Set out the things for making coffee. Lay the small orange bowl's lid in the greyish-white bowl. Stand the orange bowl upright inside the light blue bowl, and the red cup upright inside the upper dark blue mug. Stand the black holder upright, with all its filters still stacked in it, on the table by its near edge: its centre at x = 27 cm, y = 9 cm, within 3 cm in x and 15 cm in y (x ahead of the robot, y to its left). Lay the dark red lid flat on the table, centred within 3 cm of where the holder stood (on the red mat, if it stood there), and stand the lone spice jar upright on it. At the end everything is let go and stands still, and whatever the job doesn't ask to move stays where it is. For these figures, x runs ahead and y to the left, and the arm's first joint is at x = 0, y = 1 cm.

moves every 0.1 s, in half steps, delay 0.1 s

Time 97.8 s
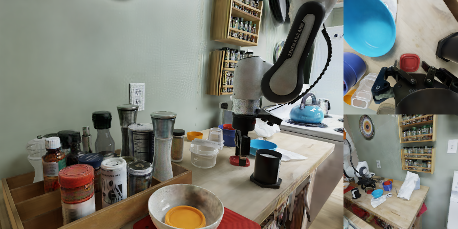C511 R560574420500600500483500401080e622417391

R500500500500500500460
R500500500500500500460
R500502500500500500460
R500500500500500500460
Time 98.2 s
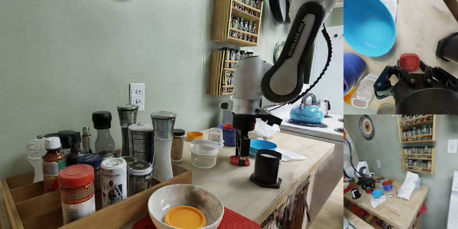C511 R560574420500600500483500401069e622417391

R498500501
R498500501
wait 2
R498478501
R497458500
R499430496
R501410492
R502400483
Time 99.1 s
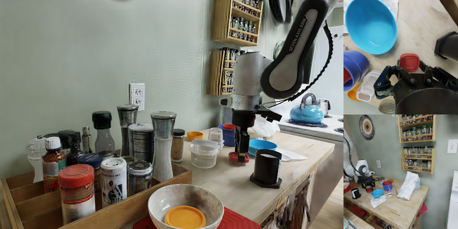C511 R560569420500600501483501401069e625415388

R504396479
R504400466
R503406456
R500422436
